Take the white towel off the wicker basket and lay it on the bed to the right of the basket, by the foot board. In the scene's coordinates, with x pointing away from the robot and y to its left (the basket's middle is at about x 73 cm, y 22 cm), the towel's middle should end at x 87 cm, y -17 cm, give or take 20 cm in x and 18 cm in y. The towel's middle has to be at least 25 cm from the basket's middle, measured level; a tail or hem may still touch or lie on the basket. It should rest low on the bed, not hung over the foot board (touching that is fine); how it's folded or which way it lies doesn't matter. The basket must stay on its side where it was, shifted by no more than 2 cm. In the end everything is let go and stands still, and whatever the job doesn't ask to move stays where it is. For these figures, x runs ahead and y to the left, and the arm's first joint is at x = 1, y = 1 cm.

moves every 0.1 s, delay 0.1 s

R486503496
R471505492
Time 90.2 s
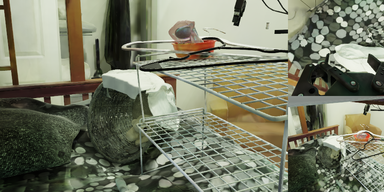C513 R591499547478597495464487407088e711431492

R470505492
R462506489499500499489
R456505489498501499489
R449504488498501499491
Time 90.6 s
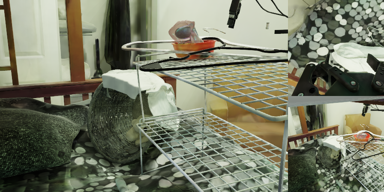C513 R584502545478597496466488407082e707429494

R459502492
R457503491498501499494
R455503491498501499494
R450504489498502500495
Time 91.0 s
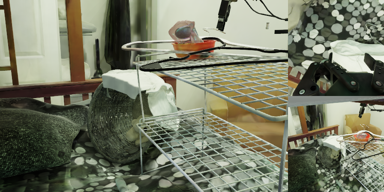C513 R573504542479598495467488406074e698425497

R445505487498502499493
R443506487497501499493
R443506487497501499495
R442506488497501499494
